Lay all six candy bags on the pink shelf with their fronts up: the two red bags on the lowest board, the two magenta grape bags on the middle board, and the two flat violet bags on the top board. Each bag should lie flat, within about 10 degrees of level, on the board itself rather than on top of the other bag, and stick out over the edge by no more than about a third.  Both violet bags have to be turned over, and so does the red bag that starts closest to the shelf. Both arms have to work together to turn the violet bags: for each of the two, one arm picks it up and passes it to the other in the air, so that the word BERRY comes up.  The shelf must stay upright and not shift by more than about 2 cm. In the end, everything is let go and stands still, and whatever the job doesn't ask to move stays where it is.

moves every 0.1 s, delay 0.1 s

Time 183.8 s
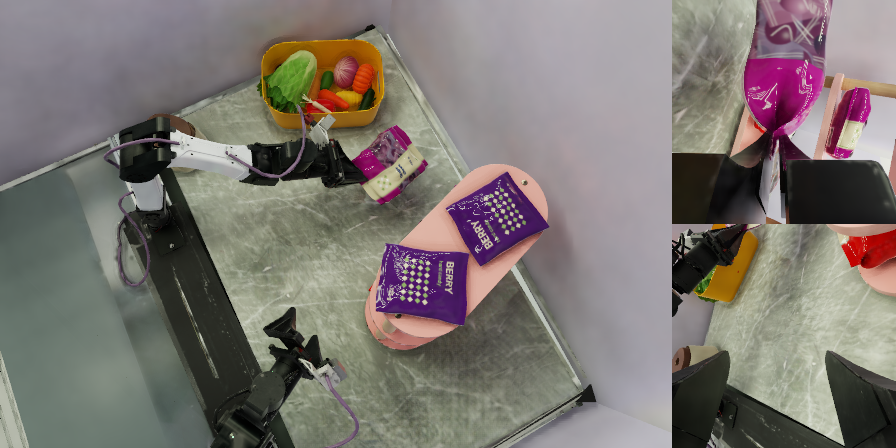C573 R486779285551529581551566444084 L518799368590540520542409493004

L485475481495531507497
L482476481494532506497
L479477481494533506497
L477478482493533505497
L475475482493533504497
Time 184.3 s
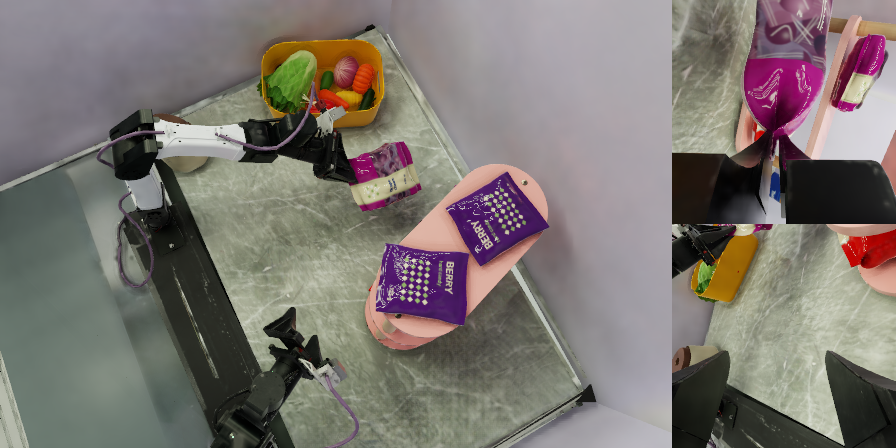C573 R486779285551529581551566444084 L512792364587547488545412484004

L473475482492534502497
L471476482491534502497
L470477482489534501497
L470479482487534501497
L471482482485533501497
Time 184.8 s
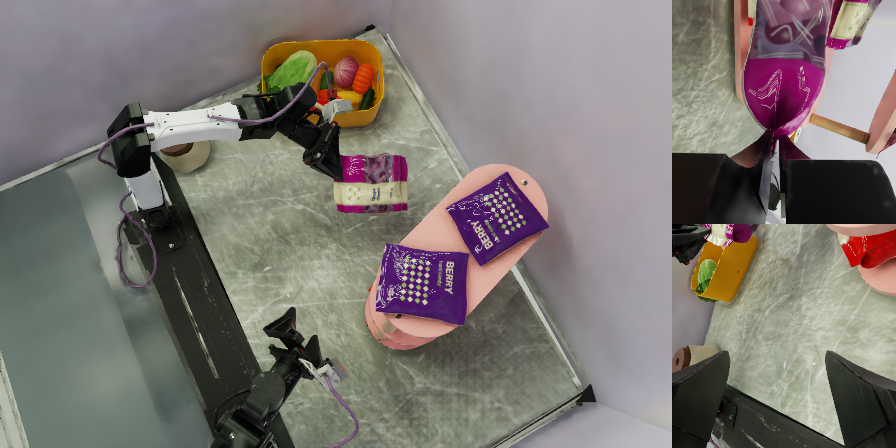C573 R486779285551529581551566444084 L503781360579544458536411473004

L470484482483533501497
L470481482480532499497
L469477483478531498497
L479475477477528497497
L489475472476526498497
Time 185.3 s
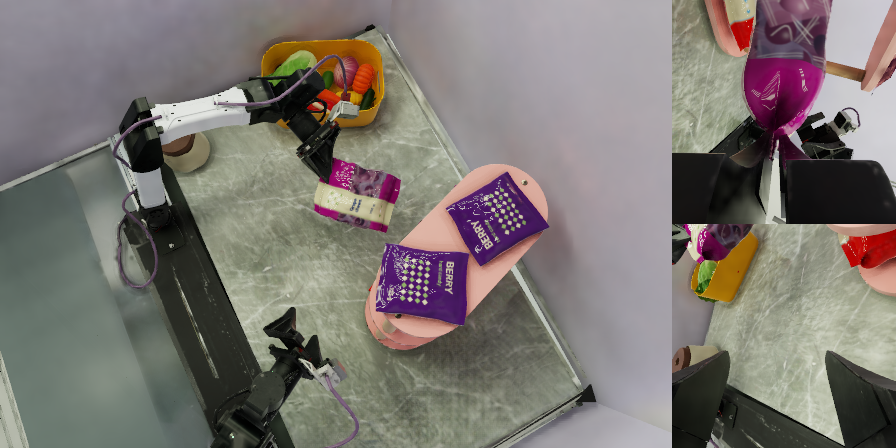C573 R486779285551529581551566444084 L496775356565537433525407474004

L504481466479520500497
L516487463483514502497
L518491465486510503497
L523491467488508503497
L528494471490505504497
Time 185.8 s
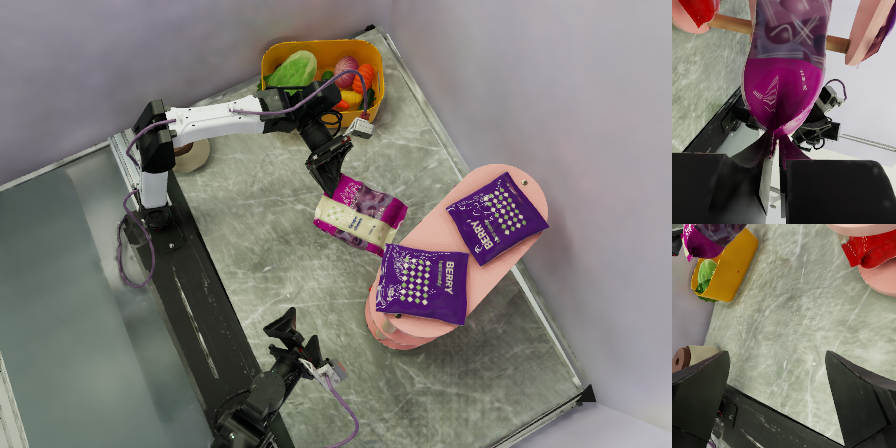C573 R486779285551529581551566444084 L500770345555526421517403481003

L526498477491504505497
L529500475493503505497
L531499474494502505497
L527498480495501504497
L529500477495501504497
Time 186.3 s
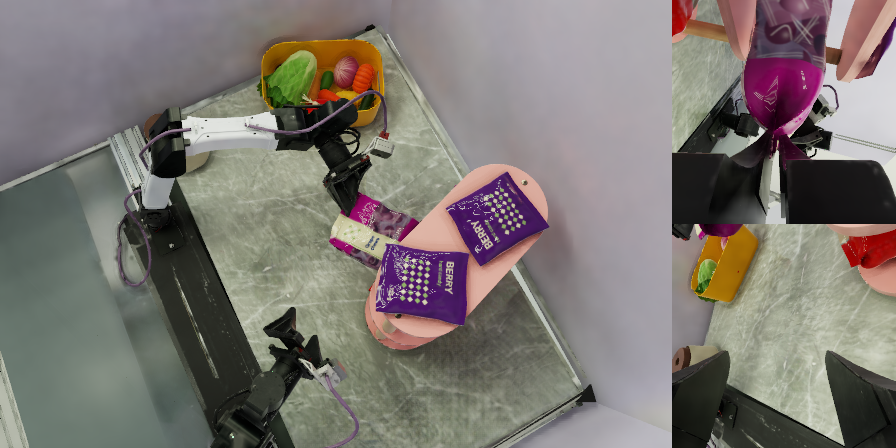C573 R486779285551529581551566444084 L509769335553522418517403484003

L531503475496501505497
L526503482496501505497
L527506480496501505497
L526509478496501506497
L531510477496501505497
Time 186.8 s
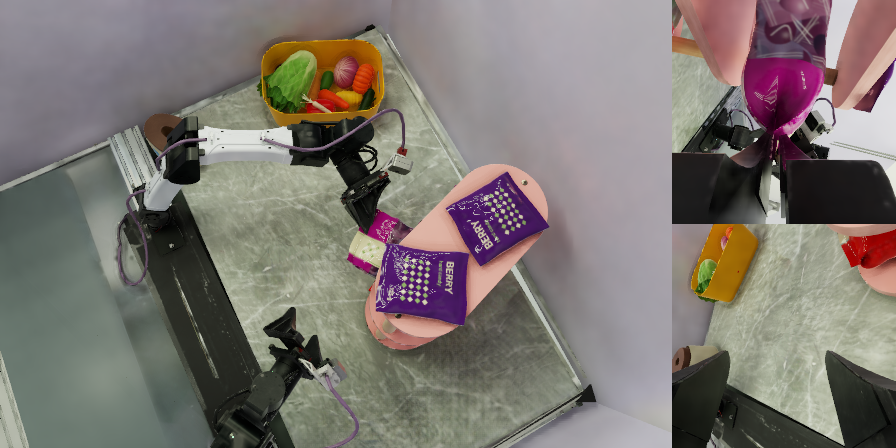C573 R486779285551529581551566444084 L518769325553522418517403485003

L532514474497502504497
L526522477497502505497
L521526483497501505497
L514522491497501505497
L511520496497501504497
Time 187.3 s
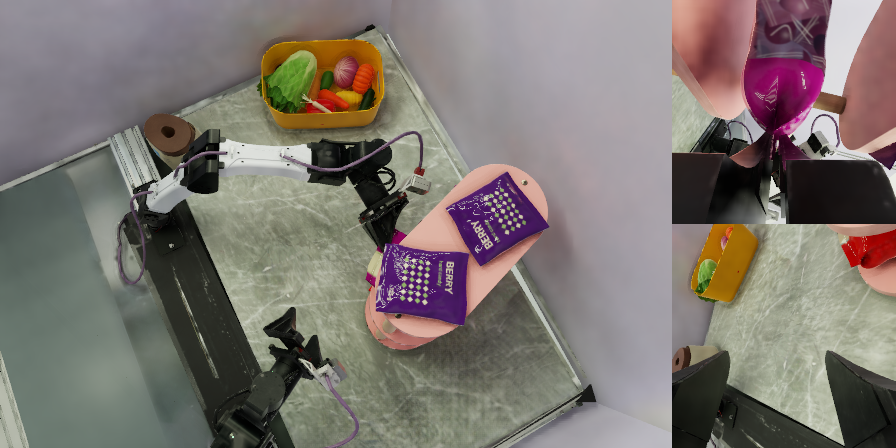C573 R486779285551529581551566444084 L526775316552522418518403485003

L508519498497501503497
L506520498497501503497
L504521498497502504497
L503526498498502506497
L502527498498502506497
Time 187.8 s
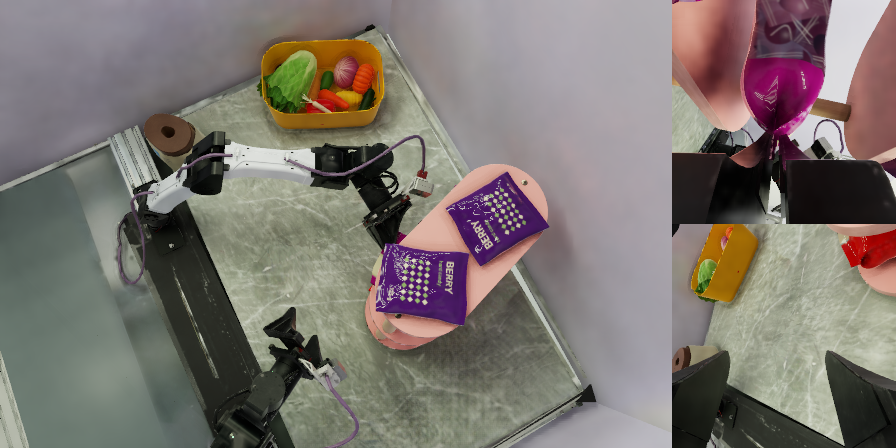C573 R486779285551529581551566444084 L529777316554520418516402486003

L502529498498502507497
L502531499498502507497
L502530499498502507497
L502527499497502506497
L502525499497502506497
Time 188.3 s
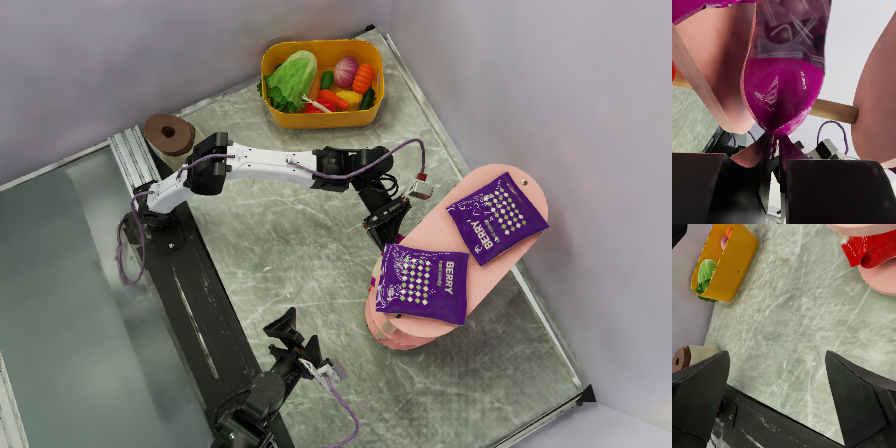C573 R486779285551529581551566444084 L529780316554520418516402486003

L501523499497502507497
L501522499498502508497
L501522499498502508497
L500522499498502508497
L500522499498502508497
L501522499498502508497
L501522499498502508497
L500522499498502508497
L500522499498502508497
L500522499498502508497
L501522499498502508497
L501522499498502508497
L500521499498502508497
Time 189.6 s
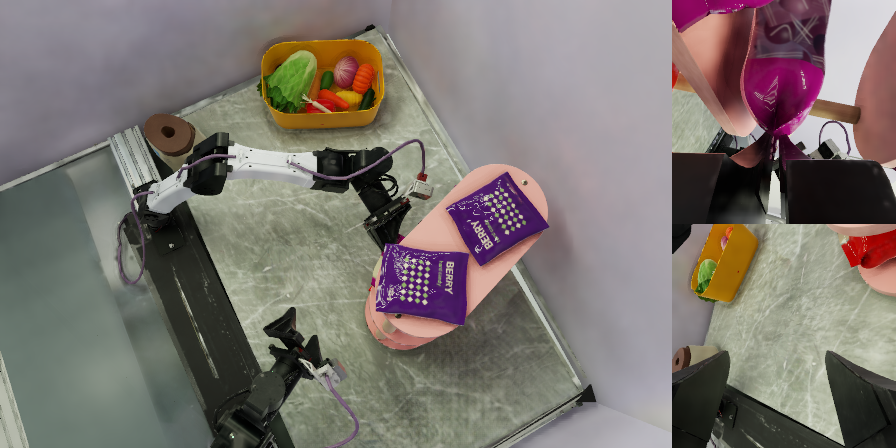C573 R486779285551529581551566444084 L529780316554519418514402486003

L500521499498502509497
L500521499498502509497
L500521499498502509497
L500521499498502509497
L500521499498502509497
L500521499498502509497
L500521499498502509497
L499520500499501509497
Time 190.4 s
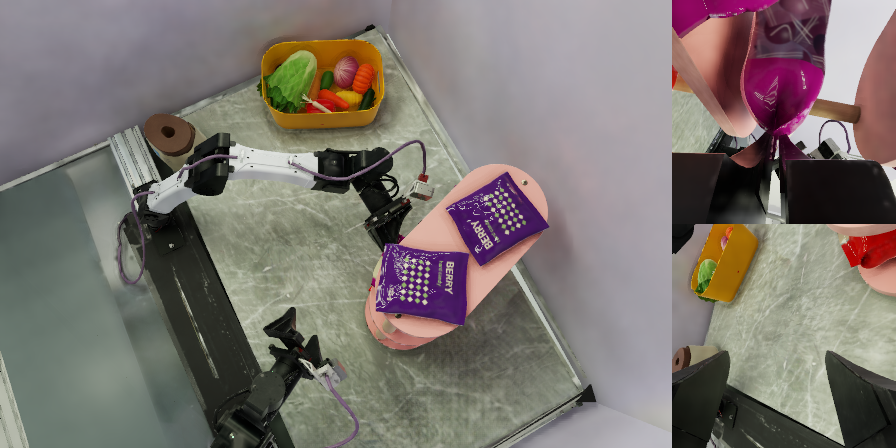C573 R486779285551529581551566444084 L529780315553518417513402487003

L499519500499500509497
L499519501500500509497
L499519501500500509497
L499510501500500509540
L499502501500500509540
L494497507500500508540
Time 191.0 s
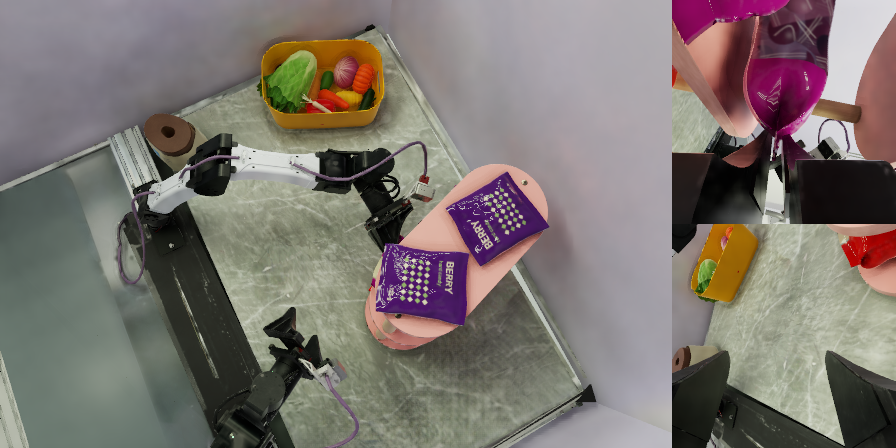C573 R486779285551529581551566444084 L529783315551520417518402488040

L489485514500500503520
L482478523500500499516
L477473528500500497509
L471468537500500496500
L468461541501500494500
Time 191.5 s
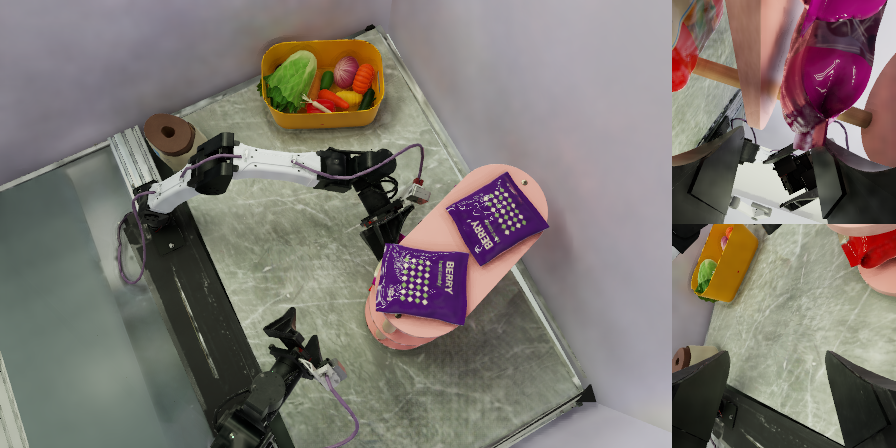C573 R486779285551529581551566444084 L526786320549524417528405489059

L465457541501501492500
L463460538501502493500
L466466530501502494500
L468471526501502495516
L471475521501502496516
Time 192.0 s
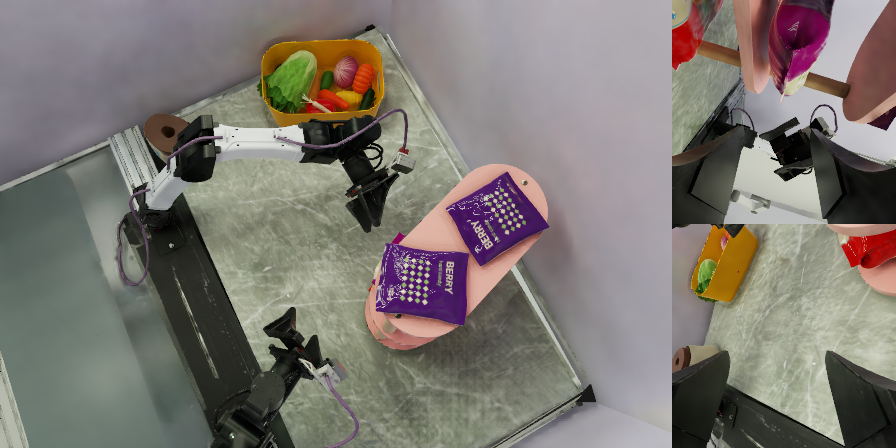C573 R486779285551529581551566444084 L519778333552523417525404489061

L473477519500503496512
L475477517500502496500
L477477515500502495500
L479477511501502495500
L480476509501502495500
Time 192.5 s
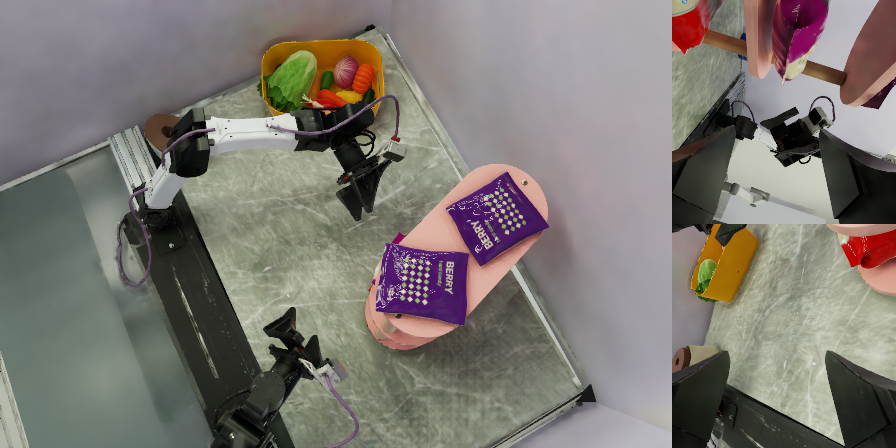C573 R486779285551529581551566444084 L515777339551523417526404489074

L481476508501502494500
L481475510501501494500
L481473511501501493500
L481473511501501493500
L483475508501501494500
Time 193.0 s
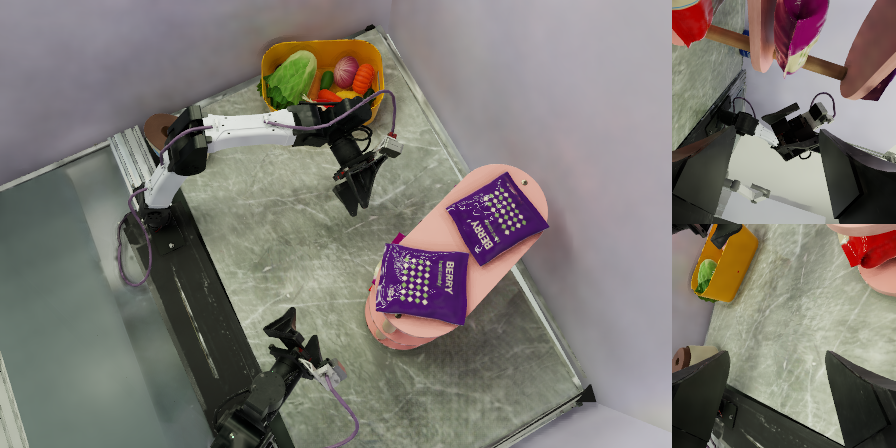C573 R486779285551529581551566444084 L513776342551523417526404489074

L485477505501501494500
L486478503501501495500
L487478503501501494500
L487478503501501494500
L487477503501501494500
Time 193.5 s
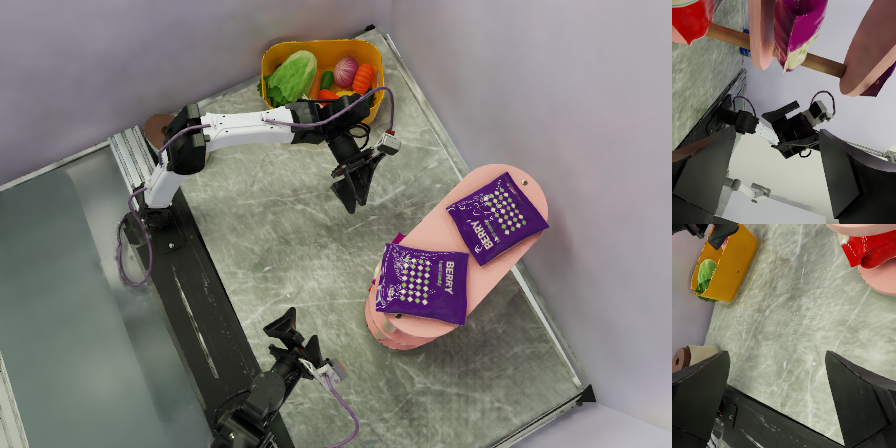C573 R486779285551529581551566444084 L512776342550523417526404489074

L487477503501501494500
L487477503501501494500
L487477503501501494500
L487477503501501494500
L489478503500501494500
L491482502500501495500
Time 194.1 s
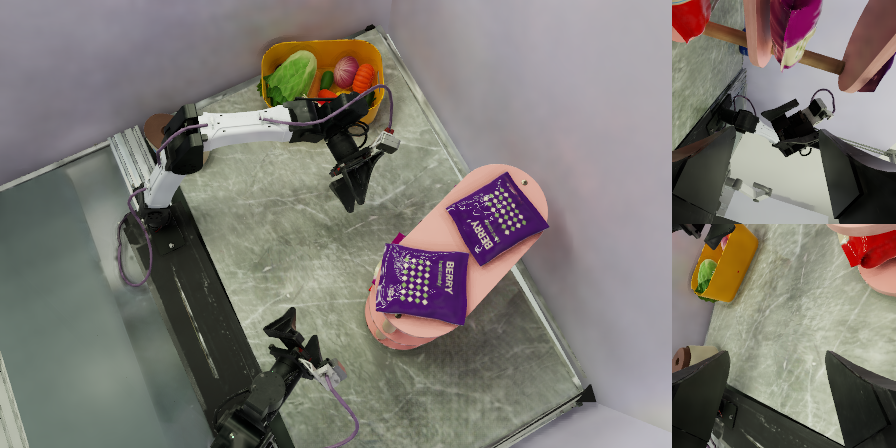C573 R486779285551529581551566444084 L511774342550523417524404488074

L492486502500501496500
L493488503500501497500
L493488503500501497500
L493488503500500497500
L494487503500500496500
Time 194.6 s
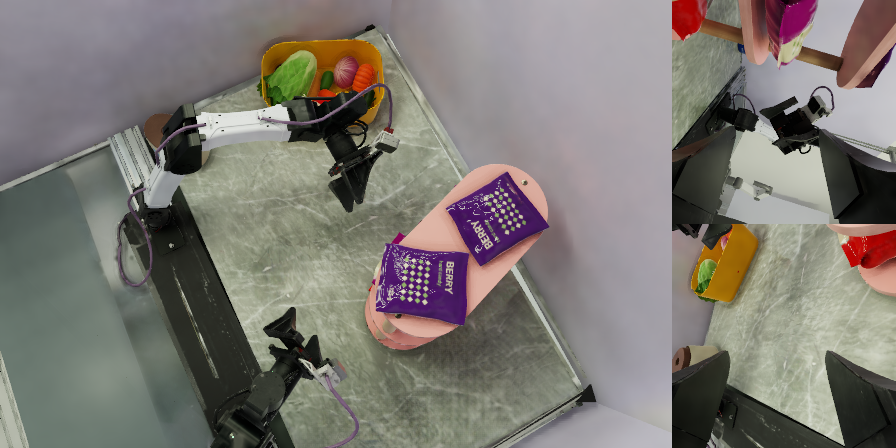C573 R486779285551529581551566444084 L510774342550522416524404488074

L494487503500500496500
L494487503500500496500
L494487503500500496500
L494487503500500496500
L494488503500500497500
L496491501
L498495500
hold
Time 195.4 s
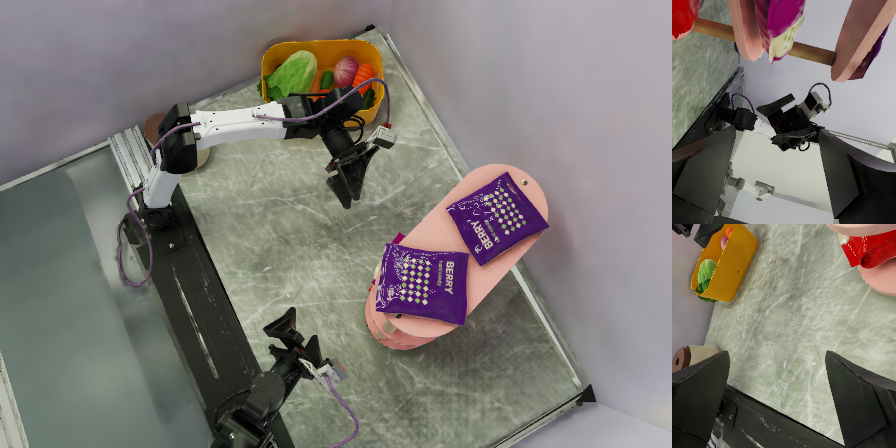C573 R486779285551529581551566444084 L509770343551521416520403488074

L500502500
L500502500
R504500498502504501500 L500502500
R509501496504509503500 L500502500
R514502492507515504500 L500502500
R520503489509521506500 L500502500
R522505488511524507500 L500502500
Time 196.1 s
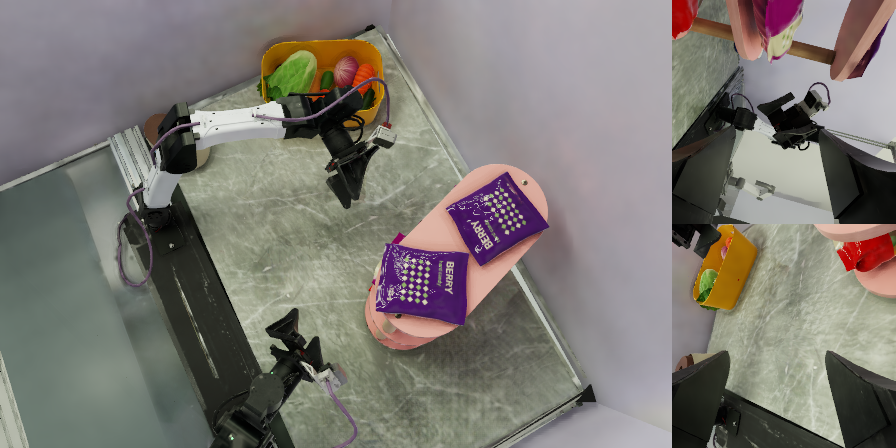C573 R488779284556527578546568443084 L509770343551521416520403488074

R524504488513525507500 L500502500
R524503487514525506500 L500502500
R525502485515526506500 L500502500
R524500485516525505500 L500502500
R524500485517525505500 L500502500
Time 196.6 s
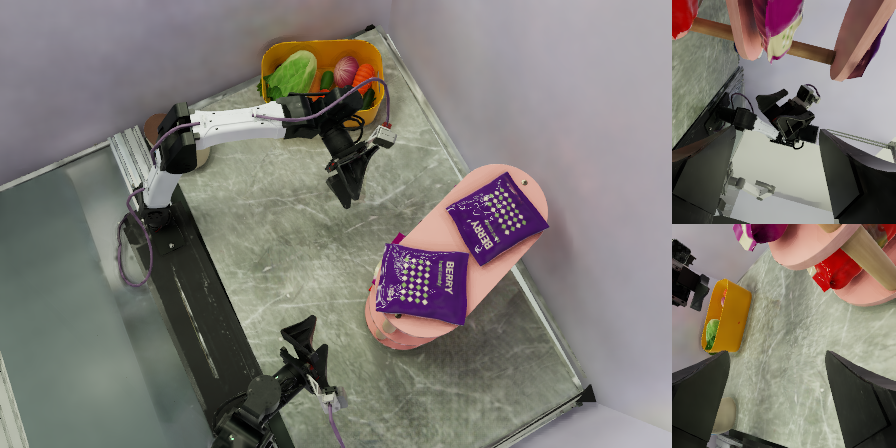C573 R496780278575522562524579444084 L509770343551521416520403488074

R524501483517525505500
R523501483517525504500
R523500481518525504500
R522501481518525503500
R521501479518525502500
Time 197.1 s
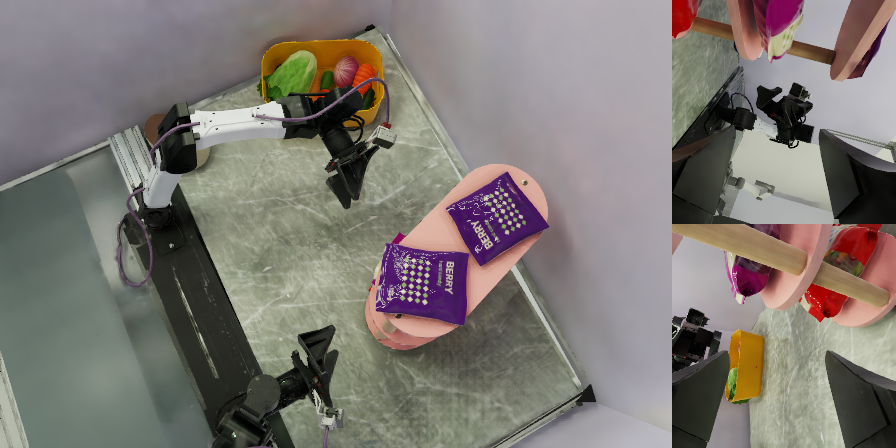C573 R503780273587517546508588453084 L509770343551521416521403489074

R521502479517525502500
R518503481515522501500
R516504483513520501500
R511507488508514501500
R506507493505509501500
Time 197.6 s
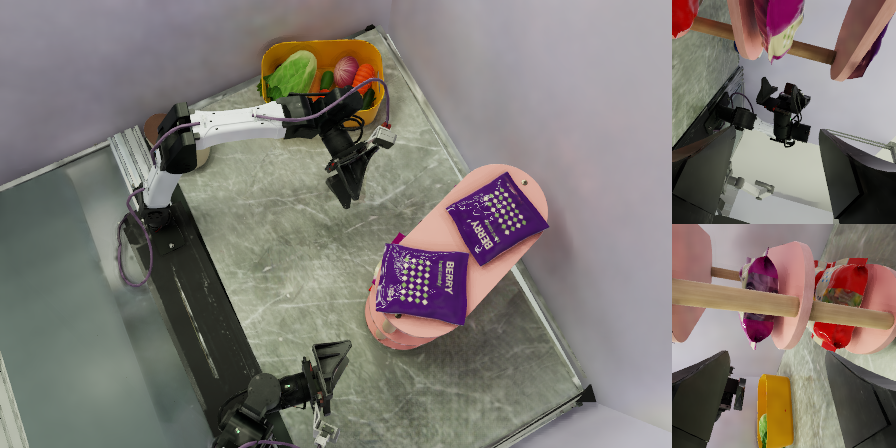C573 R509779266596510524497596472084 L509770343551521416521403489074

R503507496502505501500
R502509498500503501500
R501511498499502502500
R501511499498502502500
R501512499498502502500
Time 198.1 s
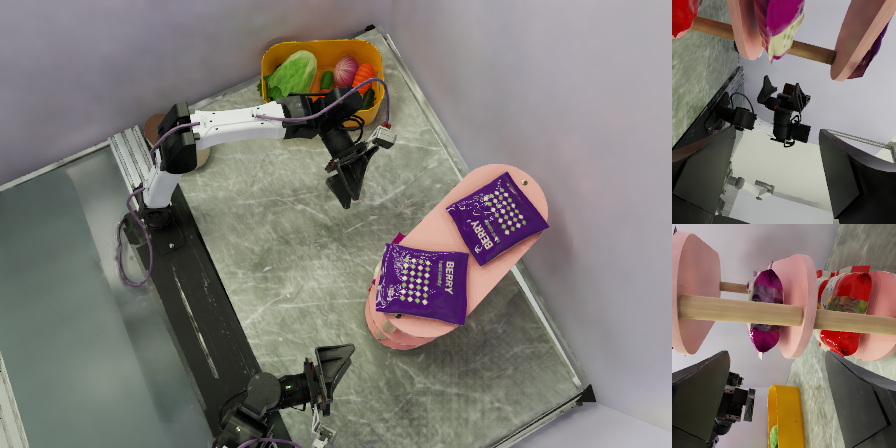C573 R510777265597509522497597475084 L509770343551521416521403489074

R501512499498502502500
R501512499498502502500
R501512499497501502500
R501512499497501502500
R501512499497501502500
R501512500497501502500
R501512500497501502500
R501512500497501502500
R501512499497501502500
R501512499497501502500
R501511499497501502500
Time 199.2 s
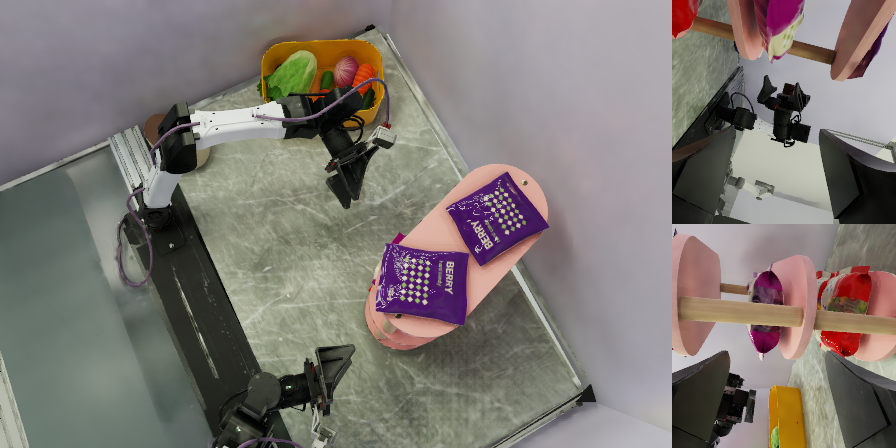C573 R510778265597509521497597476084 L509770343551521416521403489074

R500510499498501501500
R500510499
R501510499
R501508499
R501507499
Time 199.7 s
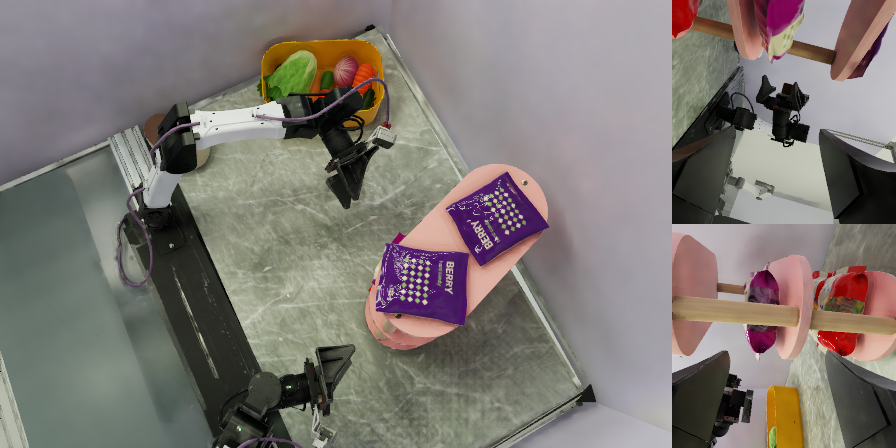C573 R510779265597509521496597475084 L509770343551521416521403489074

R500507499
R500507499
R500507499
R500507499
R500507499
R500507499
R500507499
R501505500
R501503500
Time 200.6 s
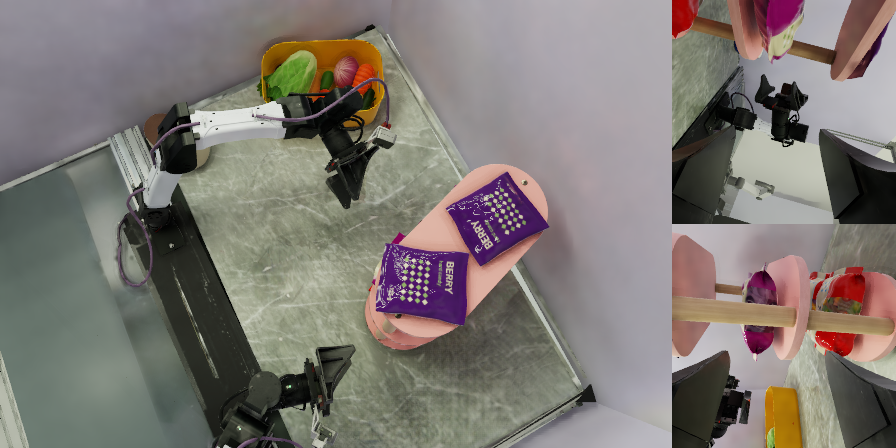C573 R510780265597510521496597474084 L509770343551521416521403489074

hold
hold
hold
hold
hold
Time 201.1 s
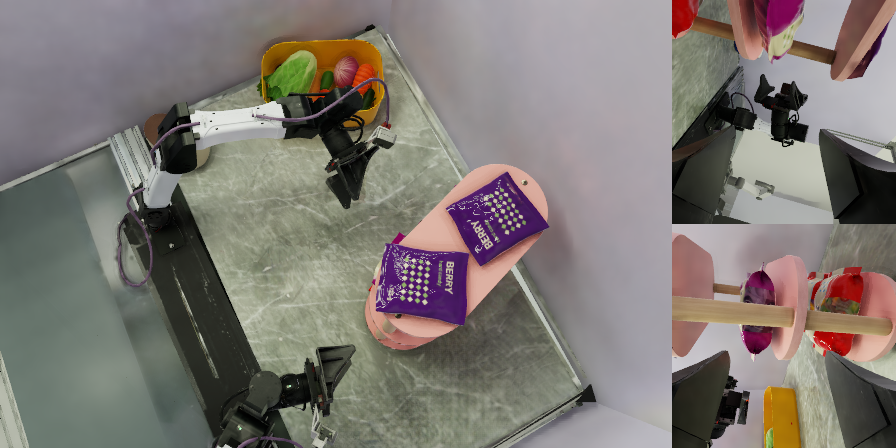C573 R510780265597510520496596474084 L509770343551521416521403489074

done
